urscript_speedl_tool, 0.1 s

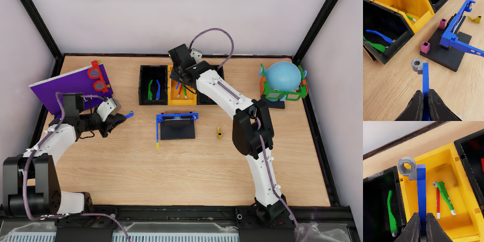R 14 801 673, -10 74 66, 93 31 -21, 6. L -203 824 483, 72 53 44, 54 -4 -84, 6. Camera 964, 1 87 50, 100 -1 0

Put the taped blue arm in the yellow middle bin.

speedl(in_tool([-0.055, 0.027, 0.051, 0.00, 0.00, 0.00]), a=5) # right
rq_move(255) # right
speedl(in_tool([0.000, 0.000, 0.000, 0.00, 0.00, 0.00]), a=5) # left
rq_move(255) # left
